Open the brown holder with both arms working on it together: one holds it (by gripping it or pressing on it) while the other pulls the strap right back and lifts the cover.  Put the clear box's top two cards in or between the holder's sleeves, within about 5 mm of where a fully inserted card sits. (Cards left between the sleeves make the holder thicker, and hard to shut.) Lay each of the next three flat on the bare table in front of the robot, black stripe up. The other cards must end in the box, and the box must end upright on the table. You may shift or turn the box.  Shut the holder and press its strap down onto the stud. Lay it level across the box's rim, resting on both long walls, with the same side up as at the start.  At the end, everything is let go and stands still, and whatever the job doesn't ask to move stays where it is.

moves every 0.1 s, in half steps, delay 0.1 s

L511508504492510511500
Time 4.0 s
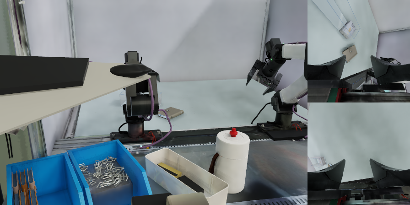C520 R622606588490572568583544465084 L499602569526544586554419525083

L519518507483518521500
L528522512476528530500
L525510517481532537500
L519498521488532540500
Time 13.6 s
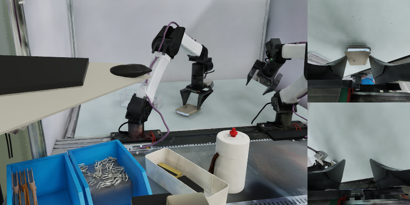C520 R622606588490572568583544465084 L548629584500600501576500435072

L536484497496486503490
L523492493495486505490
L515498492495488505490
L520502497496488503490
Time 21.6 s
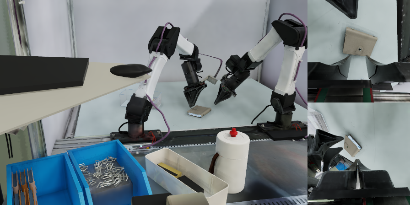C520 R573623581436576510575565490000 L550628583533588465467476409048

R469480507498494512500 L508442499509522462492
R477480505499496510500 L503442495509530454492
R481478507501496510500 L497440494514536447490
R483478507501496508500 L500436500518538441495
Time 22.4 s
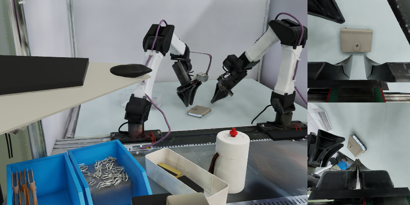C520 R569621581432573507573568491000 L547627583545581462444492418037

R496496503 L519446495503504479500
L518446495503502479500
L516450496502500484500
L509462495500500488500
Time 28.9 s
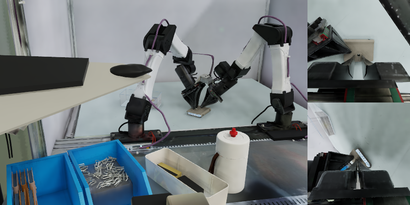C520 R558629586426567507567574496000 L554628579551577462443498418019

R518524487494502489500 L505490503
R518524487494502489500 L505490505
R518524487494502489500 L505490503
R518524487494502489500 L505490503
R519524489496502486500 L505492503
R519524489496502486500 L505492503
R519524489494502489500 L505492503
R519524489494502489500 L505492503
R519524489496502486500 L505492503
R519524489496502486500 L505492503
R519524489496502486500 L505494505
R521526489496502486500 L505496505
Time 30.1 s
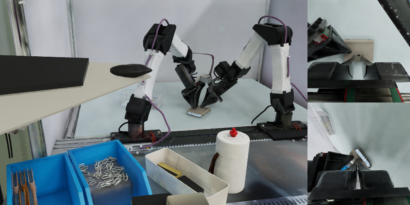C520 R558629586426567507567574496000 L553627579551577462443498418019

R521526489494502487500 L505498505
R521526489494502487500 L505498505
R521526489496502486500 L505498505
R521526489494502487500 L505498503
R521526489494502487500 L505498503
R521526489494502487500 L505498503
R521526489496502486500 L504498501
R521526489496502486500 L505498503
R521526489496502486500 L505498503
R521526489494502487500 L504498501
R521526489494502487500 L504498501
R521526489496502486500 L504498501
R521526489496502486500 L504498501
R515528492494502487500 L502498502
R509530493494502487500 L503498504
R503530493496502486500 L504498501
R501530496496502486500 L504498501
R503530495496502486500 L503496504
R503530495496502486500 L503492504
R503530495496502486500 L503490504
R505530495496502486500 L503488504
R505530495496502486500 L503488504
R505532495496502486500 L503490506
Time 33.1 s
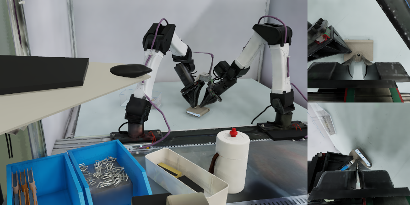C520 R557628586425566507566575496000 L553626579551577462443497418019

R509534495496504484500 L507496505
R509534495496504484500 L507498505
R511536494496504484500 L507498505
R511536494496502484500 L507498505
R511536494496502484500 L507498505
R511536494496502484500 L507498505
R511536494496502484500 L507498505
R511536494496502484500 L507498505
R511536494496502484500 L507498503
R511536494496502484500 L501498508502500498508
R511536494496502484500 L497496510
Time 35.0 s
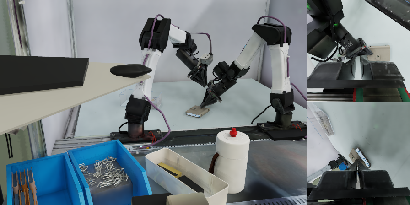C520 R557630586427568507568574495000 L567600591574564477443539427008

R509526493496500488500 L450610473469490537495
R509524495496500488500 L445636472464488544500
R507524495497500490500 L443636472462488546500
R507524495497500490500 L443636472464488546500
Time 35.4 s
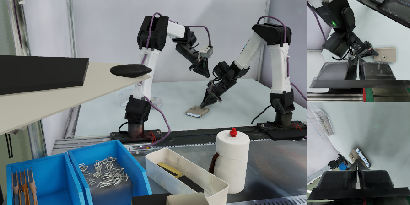C520 R557630586427568507568574495000 L569593591577560479445547431000

R507524495497500490500 L446628474466488543500
R507524495497500490500 L452602479473490538508
R509524495496500488500 L464560489486492528500
R509524495496502488500 L478524499499494518500
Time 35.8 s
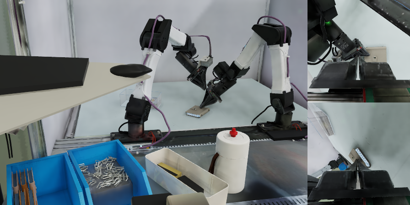C520 R557630586427568507568574495000 L565608587569566471442528424000

R507524495496500488500 L486506504503498510500
R507524495497500490500 L492502503
R507524495497500490500 L497496505
R507524495497502490500 L501494504
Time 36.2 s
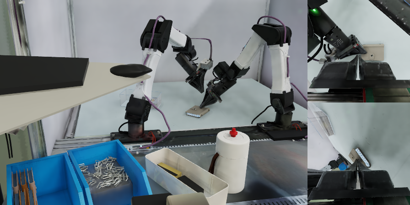C520 R557630586427568507568574495000 L562610587565570472442523422000

R507524495496500488500 L502492502
R509524495496500488500 L504492501
R509524495496500488500 L482506487502500498514
R507524495497500490500 L459518470502500498509
R507524495497500490500 L457518468502500498506
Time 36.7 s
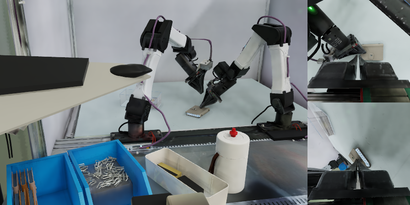C520 R557630586427568507568574495000 L560612585564571470441521422007

R507524495497500490500 L461506483509500507500
R507524495496500488500 L473498496513500518500
R509524495496502488500 L468508489511498533508
R507524495496500488500 L459518480506496544508
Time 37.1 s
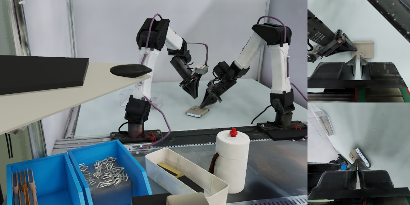C520 R557630586427568507568574495000 L553615581560574471441517421009

R507524495497500490500 L457526470501494550511
R507524495497500490500 L455530468500492555505
R507524495497500490500 L457538470498490557508
R507524495496500488500 L462544473499490559505
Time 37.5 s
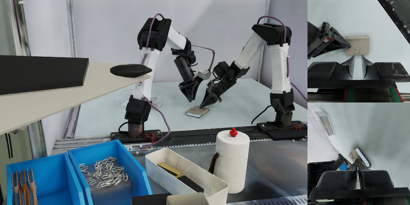C520 R557630586427568507568574495000 L548619578543586473439506421021

R507524495496500488500 L469552478497490559507
R507524495497500490500 L476558485496490557500
R507524495497502490500 L483546496498490545500
R507524495497500490500 L488532502501490532507
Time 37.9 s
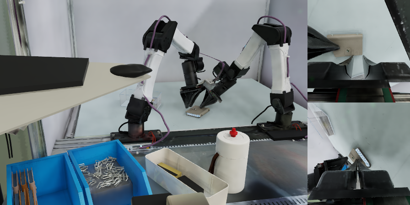C520 R557630586427568507568574495000 L545627573520594472441488420027

R509524495496502488500 L490522503501492522507
R509526495496500488500 L497520505502494516505
R509526495496500488500 L500522502500496514500
R507524495496500488500 L500528500500498514500
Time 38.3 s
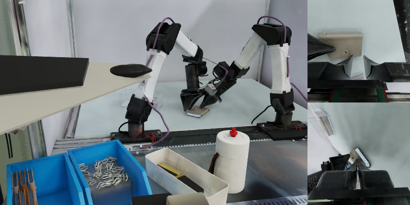C520 R557630586427568507568574495000 L543630573511596473445484418034

R507524495497500490500 L500532500500498514500
R507524495497500490500 L500538498498498514500
R507524495497502490500 L500538498498498512500
R507524495496502488500 L500538498497498510500
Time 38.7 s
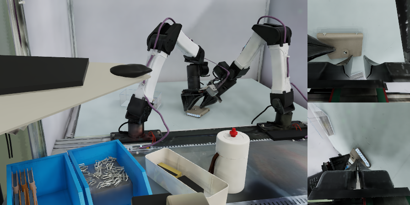C520 R557630586427568507568574495000 L543630573508596475447483417034

R509524495496502488500 L500538498497498508500
R509526495496500488500 L500538498495500509500
R509524495496500488500 L500538498495500509500
R507524495497502490500 L500538498495500509500
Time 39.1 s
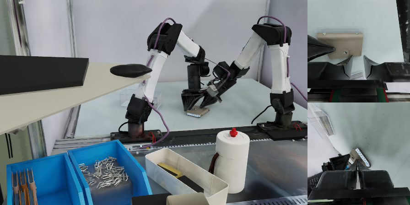C520 R557630586427568507568574495000 L543630573508597475447483417034

R507524495497502490500 L500538498495500507500
R507524495497500490500 L500538498497500507500
R509526495496500488500 L500538498497500507500
R509526493496500488500 L500538498495500507500
R509526495496502488500 L497538496495500507500
R507524495496500488500 L497538496495500509500
R509524495496500488500 L500538498495500507500
R507524495496500488500 L500538498497500507500
R506508497497502490500 L500524498497500507500
R504490499497500490500 L500510498497500507500
R508480499497500490500 L500498498495500507500
R512472498497500490500 L502486500497500507500
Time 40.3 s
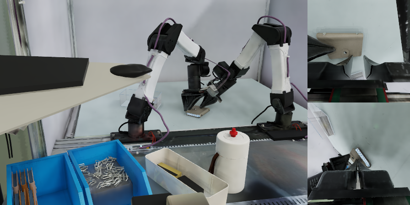C520 R557630586428569506568573495000 L543630573507597475447482417034

R520472497499500494500 L502488500497500507500
R524472498 L502490500497500507500
R523474503 L500498498497500507500
R521474507
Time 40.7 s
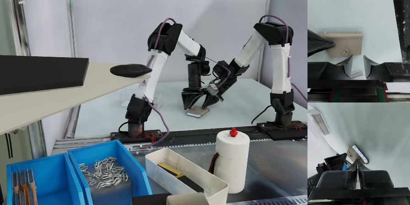C520 R560630584432573504573568492000 L543628573506596474447481417034

R522474509505500505500
R522474511505500505500
R520474511505500507500 L502502502
R512474512505500507500 L502502500
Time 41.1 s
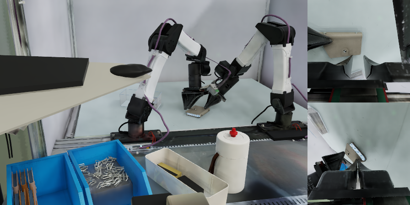C520 R563630583433574504574567492000 L543628573505596473448479417034

R508474513505500507500
R504474514507500507500
R504474514507500507500
R504474514507500507500
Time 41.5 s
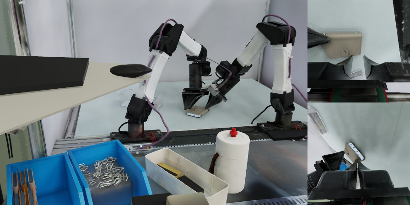C520 R563630583433574503574567492000 L543628573504596473448479417034

R504474514507500507500
R500474514505500507500
R492474513507500509500
R488476512507498509500
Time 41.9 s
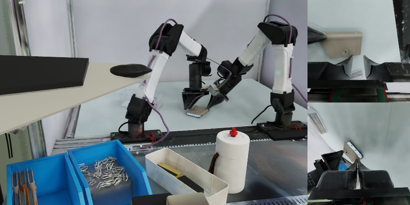C520 R566629583434575504574566491000 L543628573504596473448478417034

R485480510505498509500
R487486508503498508500
R487488508503498506500
R489490510
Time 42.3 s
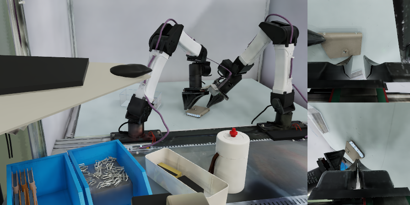C520 R565628583432573504573568493000 L543628573504596473448478417034

R491492509
R491492509
R493496507
R497500505
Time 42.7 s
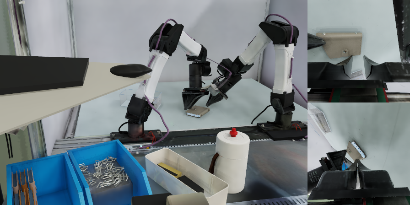C520 R564626584431572505572569494000 L543628573504596473448478417034

hold
R502504498
R502504498
R502504498
R502504498
R502504498
R502504498
R502504498
R502504498
R498508500498488498500 L509488507507502493500
R496510503498474498500 L518478512512504488500
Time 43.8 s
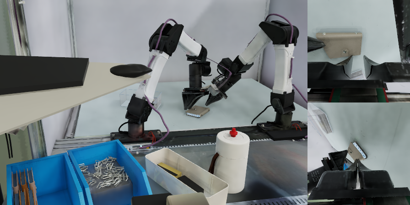C520 R564626585431572505571570495000 L543628573504596473448478417034

R494512503498460500500 L531480520520506483500
R498512500500454500500 L543480528523508478500
R505510491498464500500 L536480525521508481500
R510512482498478500500 L534484525520508483500
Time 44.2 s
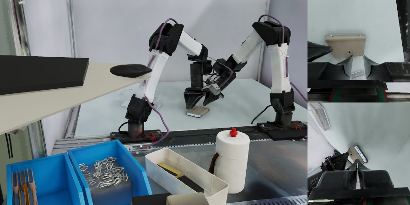C520 R561627588431572495571570506000 L547628575508597477446485417034

R513514478496488499500 L532486526520508483500
R510514482496494499500 L532486526520508483500
R510516484496496499500 L525486521518508485500
R510518484495498497500 L516486516515506490500
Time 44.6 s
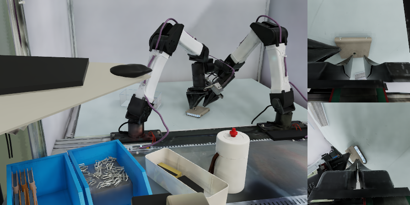C520 R561628587431572491571570511000 L551628577512598482444492418034

R512520486495498495500 L507486509511504492500
R512524486495498495500 L503486506509504495500
R514528484497498492500 L501484504507504495500
R516530484497500490500 L500486502507504495500
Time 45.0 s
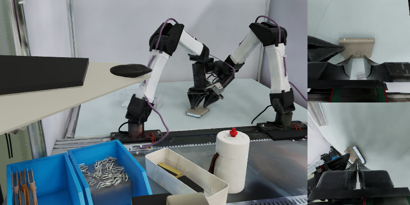C520 R561629587431572490571569511000 L552628579514598485443495418034

R516532486499500490500 L500486502505504495500
R518530485499500490500 L500490502504502497500
R518530487499500490500
R518530487499500490500
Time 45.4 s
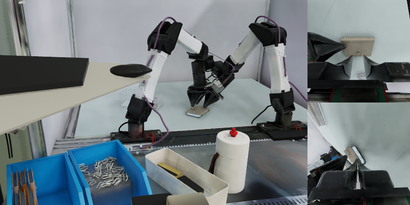C520 R561630587431572490571569511000 L552626579516598487442499419034

R518530487499500490500 L500504498
R518530487499500490500 L500504498
R518530487499500490500 L500504498
R518530487499500490500 L500504498
R516528486497500490500 L500504498
R516528487496500488500 L500504498
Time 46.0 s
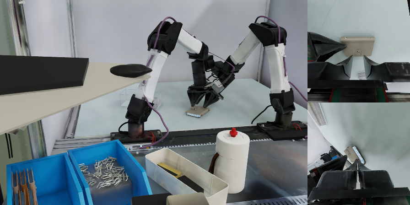C520 R561630587431571490570570511000 L552626579516598488442499419034

R516528487498500488500 L500504498
R518528487498500488500 L498504500
R518528487498500488500 L498504500
R516528487496500488500 L498504500
R518528487498500488500 L498504500
R516528487498500488500 L498504500
R516528487498500488500 L500504500
R518528487498500488500 L498504500
R518528487496500488500 L500512500
R516528487498500488500 L500518502
R518528487498500486500 L500524502
R516528487498500486500 L500528502
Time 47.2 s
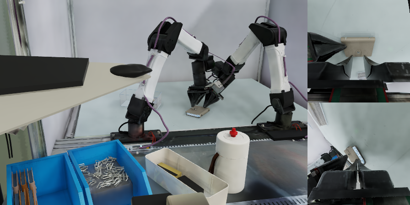C520 R561630587430571490570571512000 L553626579516598488442499419034

R518528487498500486500 L500526502
R518528487498500486500 L500522502
R518528487498500486500 L500520502
R518528487496500486500 L500520502
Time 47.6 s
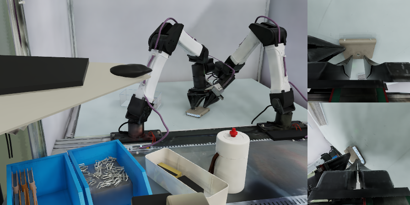C520 R561630587430571490570571512000 L552629579516598487442499419034

R516528487498500486500 L500516502
R518528487498500486500 L500512502
R518528487498500486500 L500508500
R518528487498500486500 L500508500
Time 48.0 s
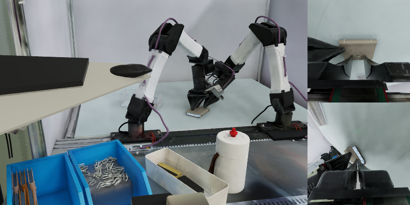C520 R561630587430571490570571512000 L553630579516598487442499419034

R518528487496500486500 L500510500
R516528487498500486500 L500508502
R516528487498500486500 L500508502
R516528487498500486500 L500508500
R518528487498500486500 L500508500
R518528487498500486500 L500508500
R518528487496500486500 L500508502
R516528487498500486500 L500508500
R516528487498500486500 L500508500
R518528487498500486500 L500510500
R518528487496500486500 L500510500
R516528487498500486500 L500510500500500500466
R518528487498500486500 L500510500500500500466
R518528487496500486500 L500512498500502500478
R518528487496500486500 L500510500500502500482
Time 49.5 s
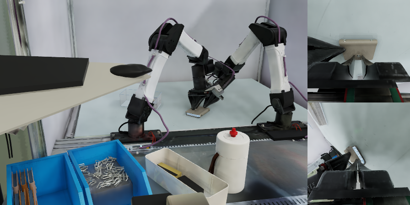C520 R561630587430571490570571512000 L553630579516598488442499418019

R518528487496500486500 L500510500500502500482
R516528487498500486500 L500510500500502500482
R516528487498500486500 L500510500
R516528487498500486500 L500510500
R516528487498502486500 L500510500
R516528487498500486500 L500510500
R516528487498500486500 L500510500
R518528487498500486500 L500510500
R516526487498502486500 L500510500
R518528487496500486500 L500510500
R516528487498500486500 L500510500
R516528487498500486500 L500510500
R518528487496502486500 L500510500
R516528487498500486500 L500510500
R516528487498500486500 L500510500
R516528487496500486500 L500502500492502489490
R518528487496502486500 L500494502482502476490
R516528487498500486500 L502490500475502465490
R516528487498500486500 L502486498470502458490
R516528487498500486500 L502484498469502454490
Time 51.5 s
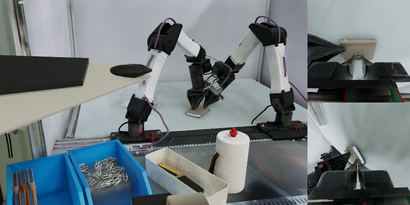C520 R561630587430571490570571512000 L553630579524595481442499419019

R516528487496502486500 L502482498471502454490
R516528487498500486500 L502482498471502454490
R516528487496500486500 L502482500471502456490
R516528487496500486500 L504484497479502467490
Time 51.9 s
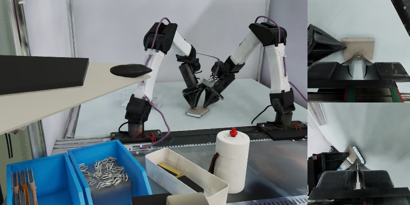C520 R561630587430571490570571512000 L552628580543585469442499419019

R516528487498500486500 L506488497485502480490
R518528487498502486500 L508490497492502489490
R516528487498502486500 L507492495495502493490
R516528487496500486500 L508492497495502495490
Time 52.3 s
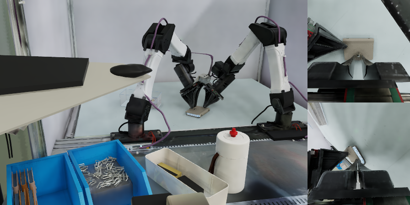C520 R561630587430571490570571512000 L552627580550579464442500419019

R516528487496500486500 L507492495495502495490
R518528487498500486500 L508492497495502495490
R516528487496502486500 L508492497497502494490
R516528487496500486500 L508492499
